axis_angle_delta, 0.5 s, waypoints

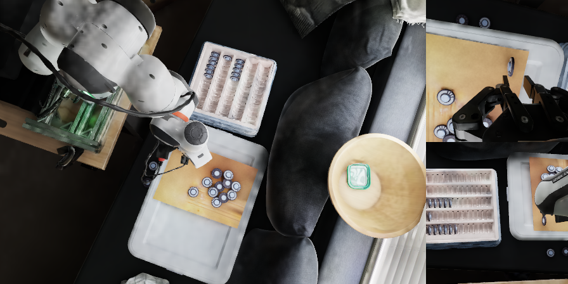R 367 -109 -98, -17 2 -99, -14 99 4, 31. Camera 553 -318 1200, -7 20 -98, 94 34 0

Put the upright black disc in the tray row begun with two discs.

position: -1.3 -0.3 -3.0; rotation: -0.34 0.13 -0.93 6.1; gripper: 3.2
